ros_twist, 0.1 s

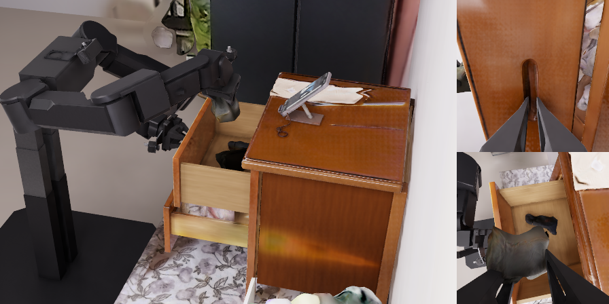R 606 -10 528, 9 44 -89, 98 -19 1, 42. L 503 22 354, 97 -21 -14, -13 6 -99, 14. Base. Camera 1049 -1722 1509, -21 81 -55, 97 25 0

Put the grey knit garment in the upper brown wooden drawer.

right_twist: {linear: {x: 0.006, y: 0.024, z: 0.005}, angular: {x: 0.00, y: 0.00, z: 0.00}}
right_gripper: {position: 0.000}
left_twist: {linear: {x: 0.000, y: 0.000, z: 0.000}, angular: {x: 0.07, y: -0.02, z: -0.02}}
left_gripper: {position: 0.026}
cmd_vel: {linear: {x: 0.000, y: 0.000}, angular: {z: 0.00}}
